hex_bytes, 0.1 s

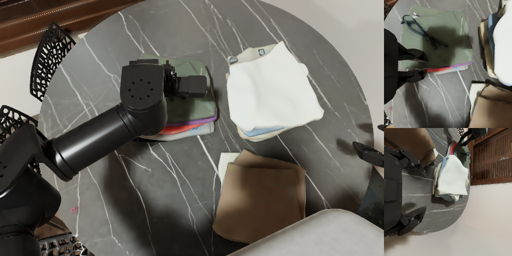R 474 639 276, -41 59 70, 87 1 50, 92. L -94 695 358, 0 100 10, 2 10 -100, 19. Camera 844, 0 91 42, 100 0 0

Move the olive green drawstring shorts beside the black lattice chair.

8008008008008008000008007FB7FF80A805805FFF
